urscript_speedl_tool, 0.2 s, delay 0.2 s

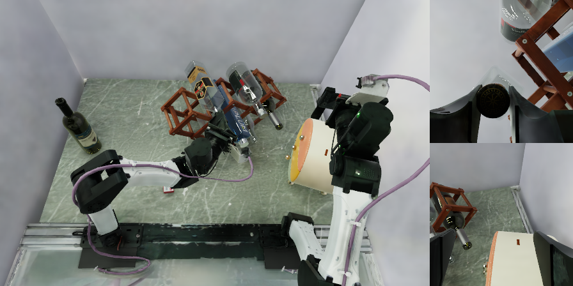R 353 525 454, 22 11 97, 98 1 -22, 87. L 51 684 519, 52 -6 85, 4 100 5, 28. Camera 947, 3 85 52, 100 -4 0

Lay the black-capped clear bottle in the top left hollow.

speedl(in_tool([0.000, 0.000, 0.000, 0.00, 0.00, 0.00]), a=5) # right
rq_move(0) # right
speedl(in_tool([0.003, 0.018, -0.001, -0.03, 0.00, 0.02]), a=5) # left
rq_move(255) # left
